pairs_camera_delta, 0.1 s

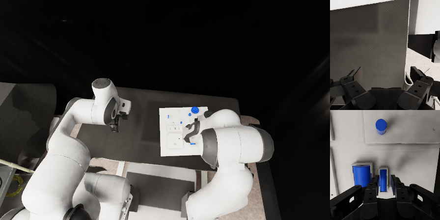R 235 198 1186, -1 52 85, 100 -3 3, 23. L -247 73 938, -1 54 84, -9 84 -54, 85. Camera 1156, 2 -53 -85

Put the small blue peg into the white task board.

R: position x=+3 y=-36 z=-22 rotation rx=-0.6 ry=+2.6 rz=+4.9 grip=+17
